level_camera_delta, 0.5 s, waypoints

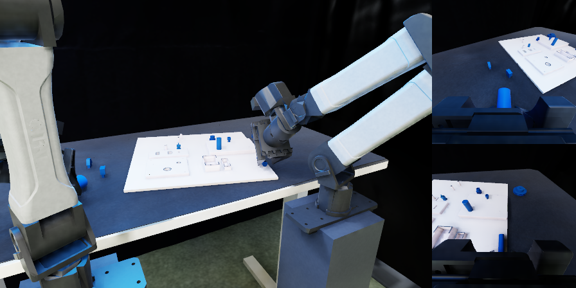R 137 324 725, -14 60 78, 98 -2 20, 39. L -341 329 578, 22 48 85, 97 -2 -24, 48. Camera 344, 0 35 94, 100 1 0

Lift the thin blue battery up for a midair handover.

R495498505501498503500 L498494503503501502499
